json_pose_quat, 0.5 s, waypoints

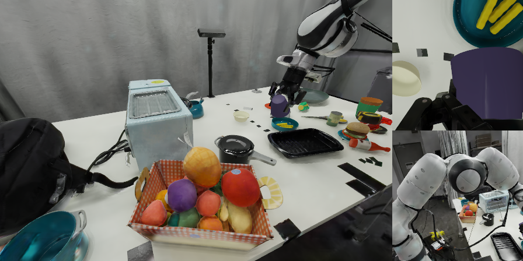R 679 -154 107, 8 35 -93, -99 15 -3, 68. Camera 398 525 403, 67 -52 -53, -63 -78 -3
{"arm": {"position": [0.679, -0.154, 0.107], "rotation": [0.146, -0.642, 0.745, 0.107], "gripper": 0.068}}

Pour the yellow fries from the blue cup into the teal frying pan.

{"arm": {"position": [0.691, -0.131, 0.111], "rotation": [-0.031, -0.661, 0.748, -0.051], "gripper": 0.028}}
